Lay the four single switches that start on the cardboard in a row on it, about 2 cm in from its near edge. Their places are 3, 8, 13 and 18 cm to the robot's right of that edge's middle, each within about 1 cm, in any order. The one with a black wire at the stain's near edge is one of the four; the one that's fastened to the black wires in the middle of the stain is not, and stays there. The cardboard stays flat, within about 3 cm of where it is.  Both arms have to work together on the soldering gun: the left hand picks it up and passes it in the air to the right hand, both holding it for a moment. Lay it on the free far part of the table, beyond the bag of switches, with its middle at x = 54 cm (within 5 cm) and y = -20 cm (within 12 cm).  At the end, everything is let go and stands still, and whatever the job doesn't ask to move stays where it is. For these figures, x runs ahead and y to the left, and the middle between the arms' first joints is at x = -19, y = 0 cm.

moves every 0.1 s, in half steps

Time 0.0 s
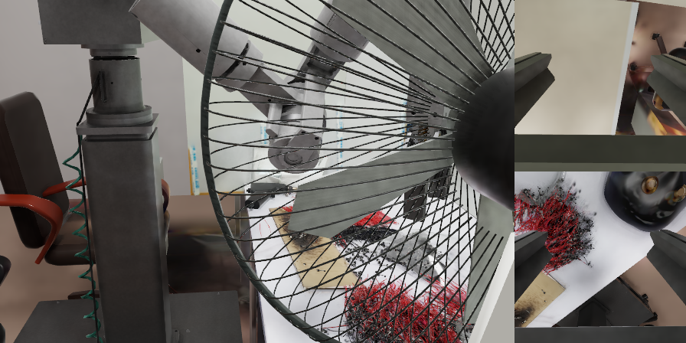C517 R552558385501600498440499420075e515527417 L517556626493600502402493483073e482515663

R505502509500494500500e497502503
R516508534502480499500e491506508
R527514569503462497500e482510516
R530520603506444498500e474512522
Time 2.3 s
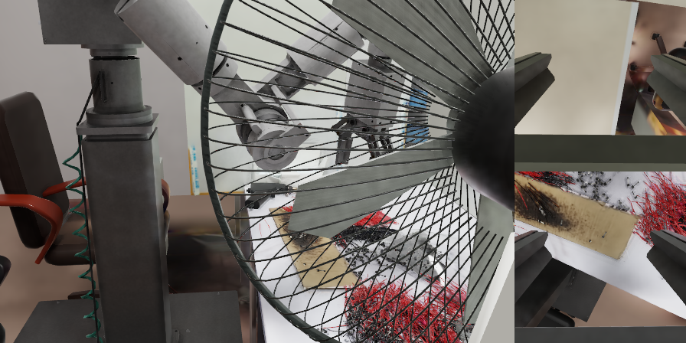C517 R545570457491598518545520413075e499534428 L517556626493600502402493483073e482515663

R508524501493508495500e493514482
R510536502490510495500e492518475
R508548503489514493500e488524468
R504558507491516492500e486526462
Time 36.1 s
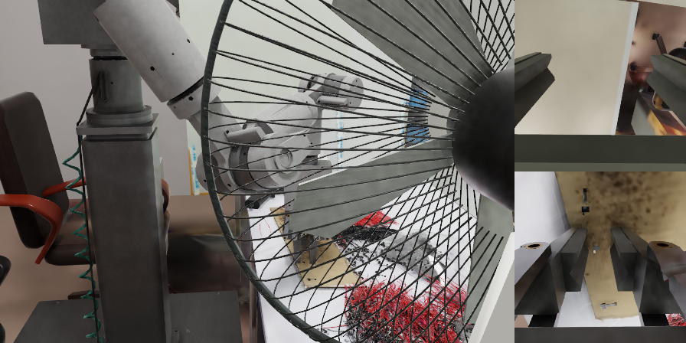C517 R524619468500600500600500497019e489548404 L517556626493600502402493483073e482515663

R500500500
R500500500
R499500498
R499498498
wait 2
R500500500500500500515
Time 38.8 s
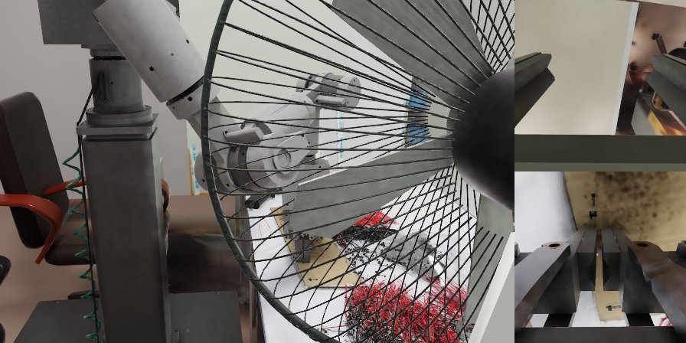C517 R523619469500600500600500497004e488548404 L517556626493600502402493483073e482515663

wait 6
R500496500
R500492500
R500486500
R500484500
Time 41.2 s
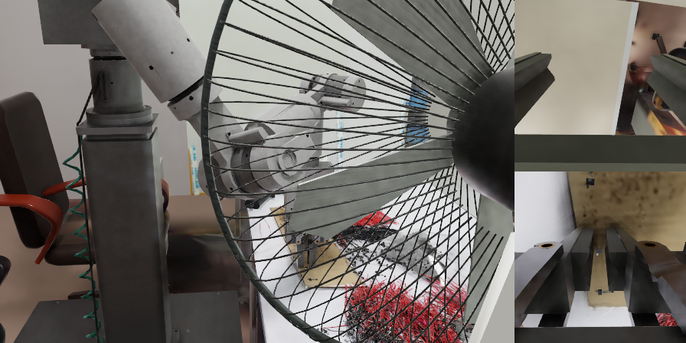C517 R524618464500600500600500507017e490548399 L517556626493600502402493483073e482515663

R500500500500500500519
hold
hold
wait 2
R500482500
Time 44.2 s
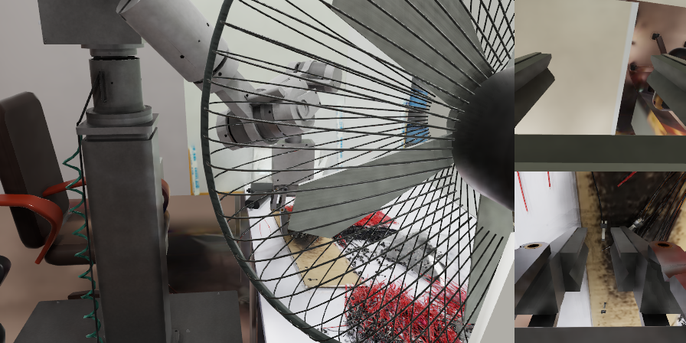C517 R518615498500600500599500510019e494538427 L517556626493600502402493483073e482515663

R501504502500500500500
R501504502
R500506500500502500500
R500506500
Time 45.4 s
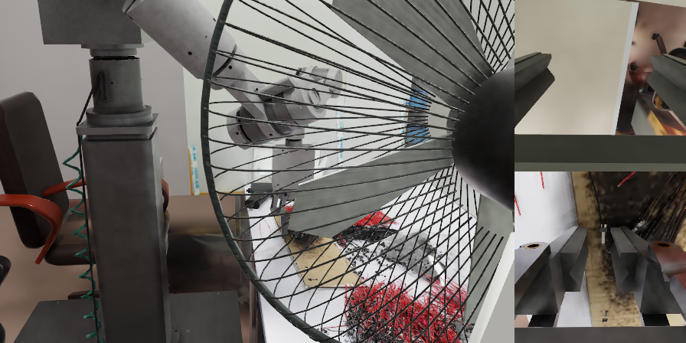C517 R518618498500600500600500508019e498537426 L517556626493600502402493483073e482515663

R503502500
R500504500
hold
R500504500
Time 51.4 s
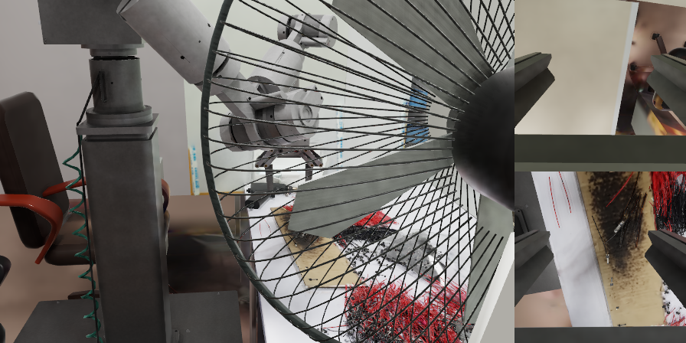C517 R516593502504599516600497494073e493540424 L517556626493600502402493483073e482515663

R447532601536506496500e431538480
R441518603539508496500e425536480
R435504600540508498500e424532478
R434492593538508499500e427528478
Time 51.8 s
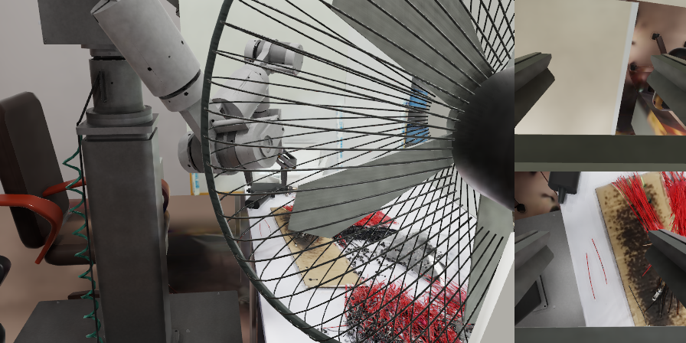C517 R503596524509590543599497487073e479547420 L517556626493600502402493483073e482515663

R443484575533508501500e438520482
R456482556525506502500e451514486
R473486533515502503500e469508492
R491496511e489502496
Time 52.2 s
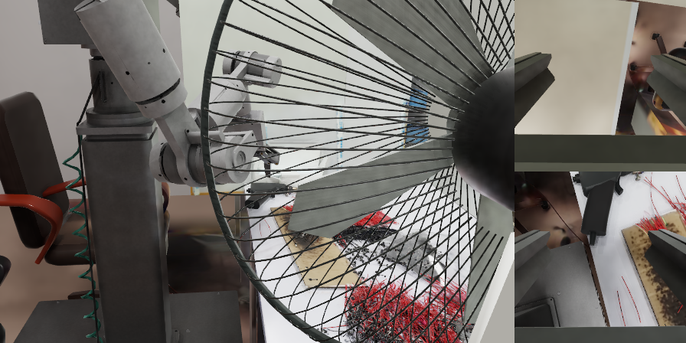C517 R495593534509582556599500483073e470550418 L517556626493600502402493483073e481515663

hold
hold
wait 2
L488508505501496504500e492498509
L454532520500486516500e466488534
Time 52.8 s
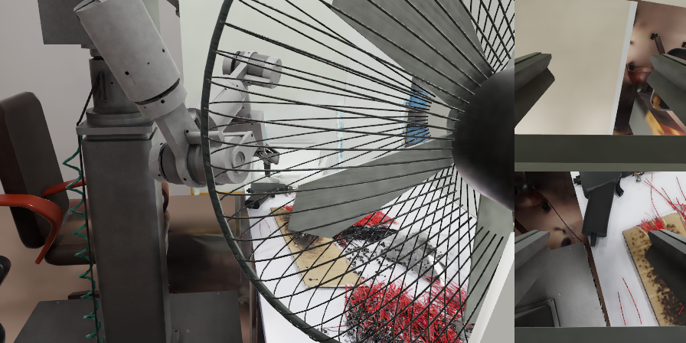C517 R495593534509582556599500483073e469550418 L515558627490599502403491480073e479513666

L405560539502474530500e432474565
L355576558505458546500e408452589
L319574568508444556500e396424597
L291558575517430559500e392396595
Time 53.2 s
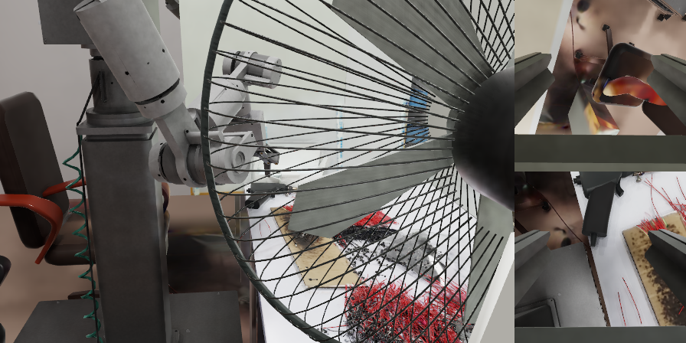C517 R495593534509582556599500483073e469550418 L483572638457590496425462447073e461501682

L277534580526418562500e397368585
L285508581535410560500e417350566
L311488580544410555500e441346545
L345476580549418545500e467354523
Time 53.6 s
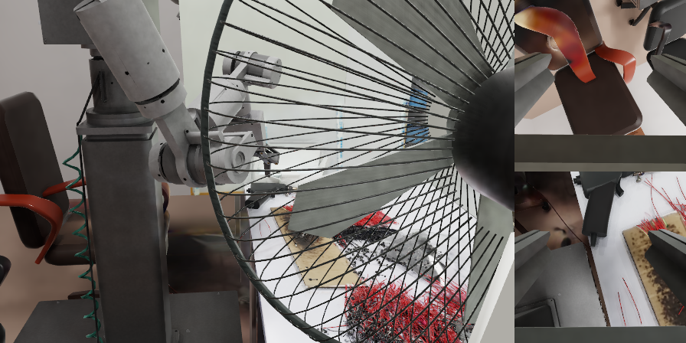C517 R495593534509582556599500483073e469550418 L441574654431570480492465407073e445472695

L383472573550432534500e487372509
L418476562541450523500e500404500
L457484539524470513500e503446497
L485494516510488505500e503480497
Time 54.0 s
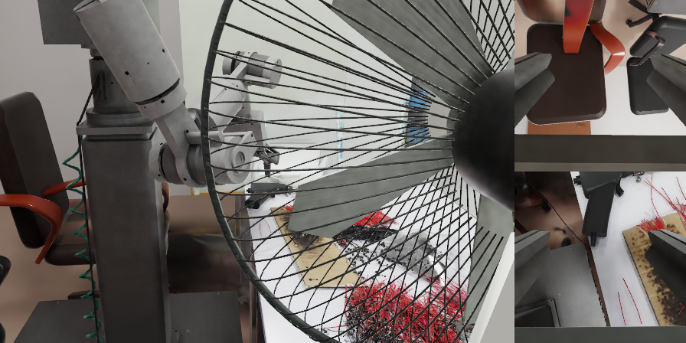C517 R495593534509582556599500483073e469550418 L427569665429565474527490404073e444454696

L497500503
hold
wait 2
L489502499500502503500e500508500
L459512498501504510500e498528501
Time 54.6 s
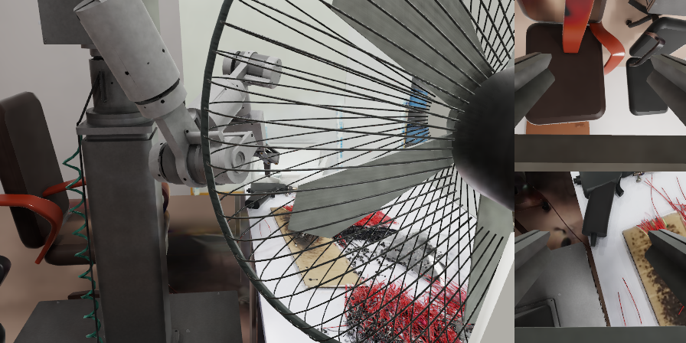C517 R495593534509582556599500483073e469550418 L425570665428564474527491404073e444456696

L422524498503506521500e496556501
L385532495500512531500e494584500
L363536490500520537500e492608494
L348536491501526541500e491626484
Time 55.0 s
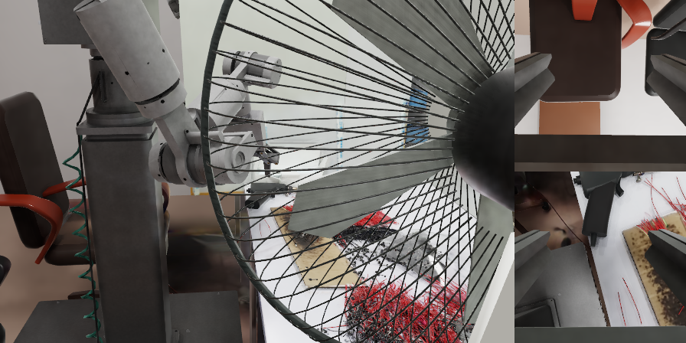C517 R495593534509582556599500483073e469550418 L399577664412544484517499402073e442474694

L346532492499536543500e491640471
L350528491497546542500e490652454
L366530493494554539500e488660437
L393536494493564532500e488658418
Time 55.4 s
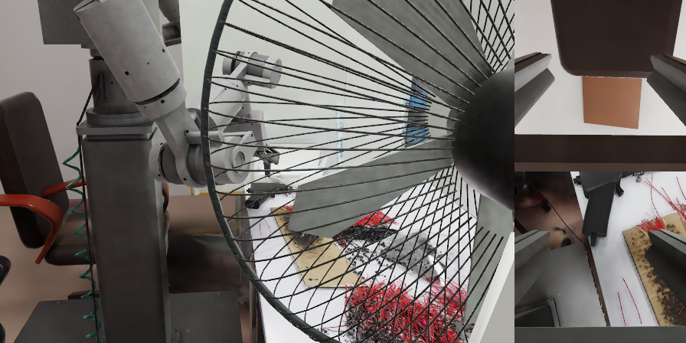C517 R495593534509582556599500483073e469550418 L368582664403515518481498402073e440505684

L427544494490570522500e488652400
L461558488483574511500e489640386
L492570475479576500500e489626373
L521582456475574490500e488610366
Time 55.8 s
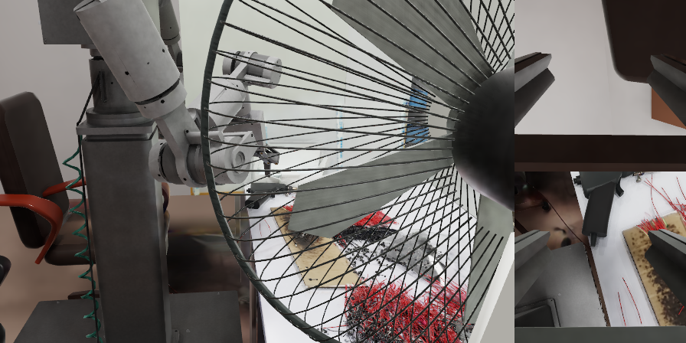C517 R495593534509582556599500483073e469550418 L361595661426515565433487427073e437533660

L543586437472568482500e488592363
L556584415469560476500e489572367
L564576409470552473500e488554378
L560566401471544475500e489540388
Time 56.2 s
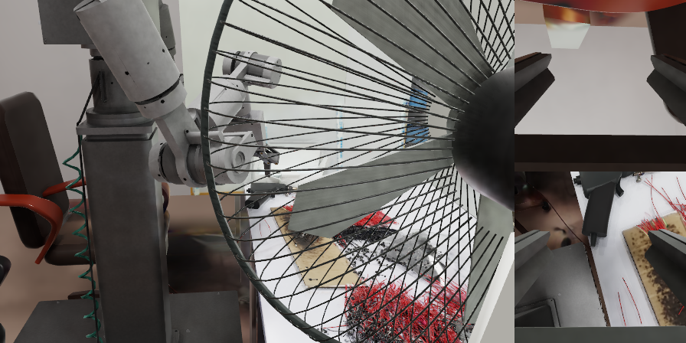C517 R495593534509582556599500483073e469550418 L373612644464541584407489465073e435548634

L551550409473534478500e490528408
L540534427479524481500e494516434
L524518454488514489500e496508461
L508506485495506497500e500502487
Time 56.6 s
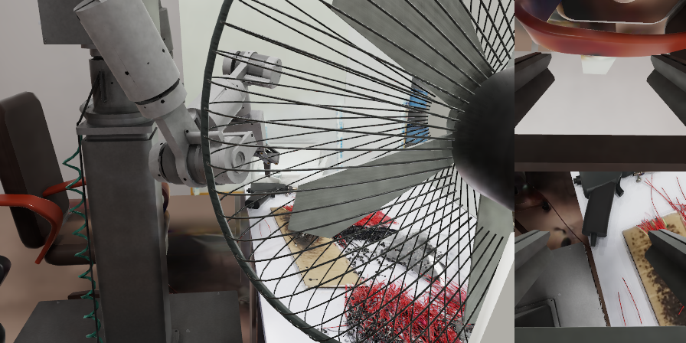C517 R495593534509582556599500483073e469550418 L380618631482555582402496481073e433552621

hold
hold
hold
hold
L505504488499496496500e500500497
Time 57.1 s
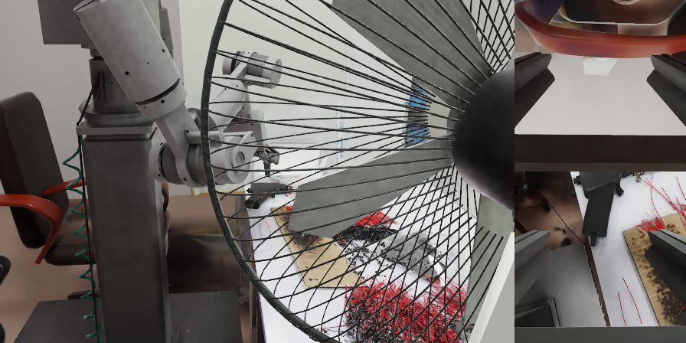C517 R495593534509582556599500483073e469550418 L380618631483555582402497481073e433552620

L521518451491486484500e499502490
L540532405483474467500e498502486
L565538366477460454500e496504477
L591532338472446445500e494504474
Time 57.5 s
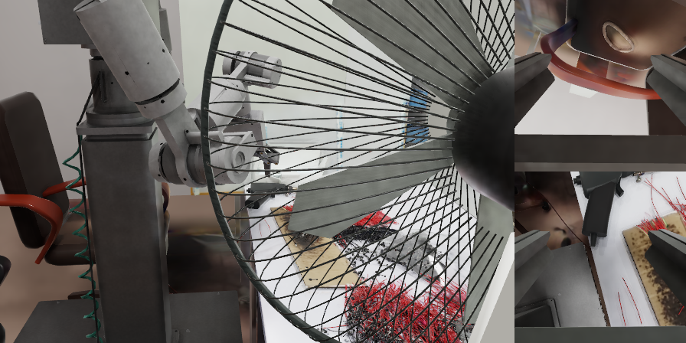C517 R495593534509582556599500483073e469550418 L392625608482570569412520457073e433552617

L619522322470432437500e491504468
L647506325471420432500e490504464
L666488343476412431500e488504461
L677470375479404432500e485502460
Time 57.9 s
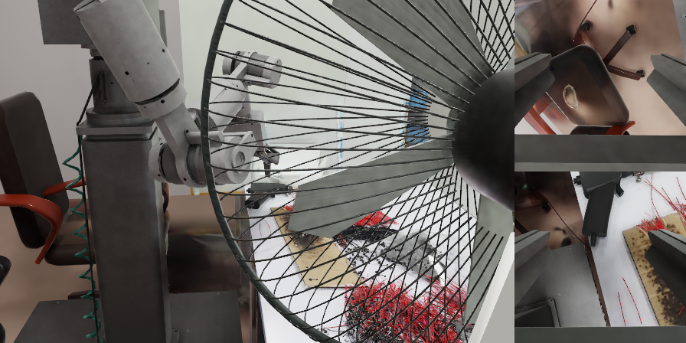C517 R495593534509582556599500483073e469550418 L425625574490589544472540412073e431553610

L674456415481402437500e483502467
L661448455486402444500e483500467
L643444486490404451500e483500467
L617450511493416458500e484500472
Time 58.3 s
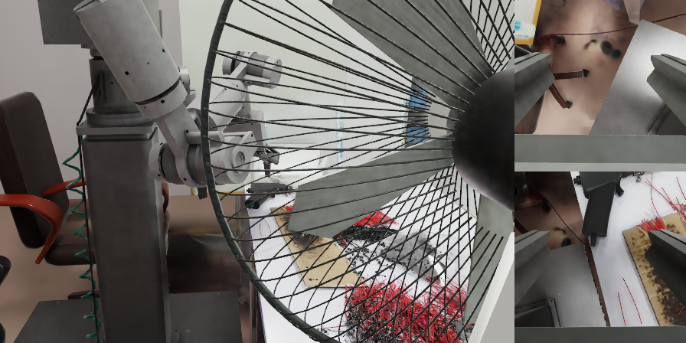C517 R495593534509582556599500483073e469550418 L458615566502595532552526419073e428553603

L589458524496428467500e485500476
L559470526499446477500e489500481
L531482518500470487500e494500490
L510492505499490496500e497500497
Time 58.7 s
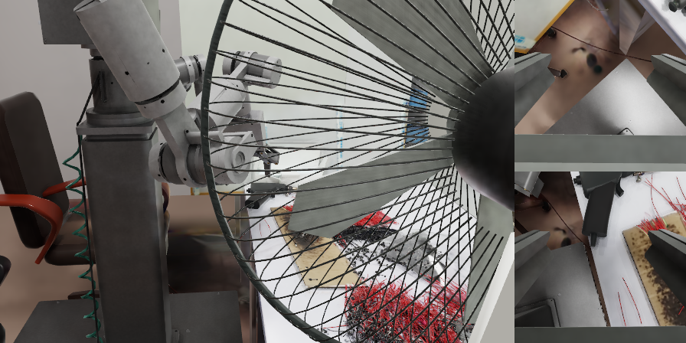C517 R495593534509582556599500483073e469550418 L469609570506594532579515441073e425553600

hold
hold
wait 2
L509502489493496498500e497500497
L538506465479486494500e488498489
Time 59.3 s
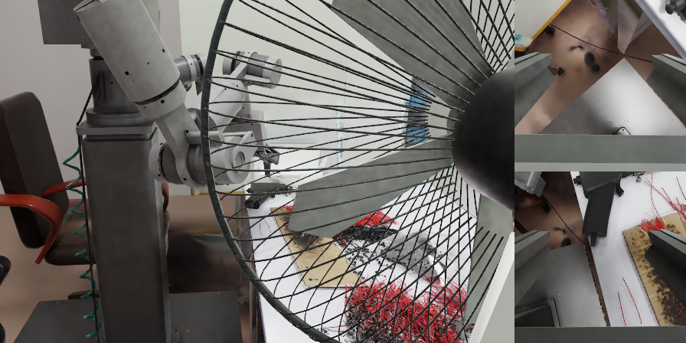C517 R495593534509582556599500483073e469550418 L471609568506596528581512443073e425553599

L573506443464476489500e479498476
L600500444456470482500e470496471
L609494462459468480500e468494469
L596490484468472480500e474494472
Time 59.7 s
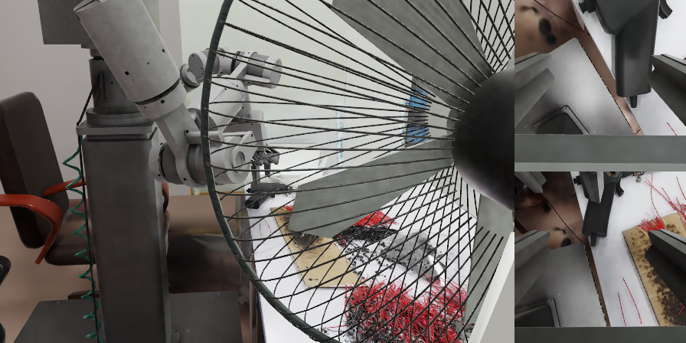C517 R495593534509582556599500483073e469550418 L491609558515599502591487461073e420552594

L562492499481482487500e482496481
L523496502493492495500e494498492
L504498499
hold
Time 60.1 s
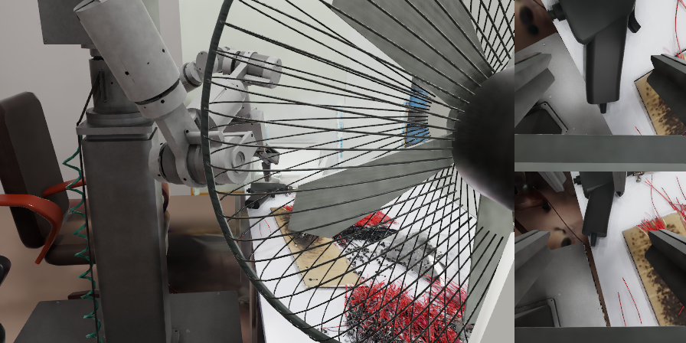C517 R495593534509582556599500483073e469550418 L496609559519598498593481467073e418551592

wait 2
L507522496e500500500
L519562489500502500500e498500501
L520568486e500500500
L510534494e500500500
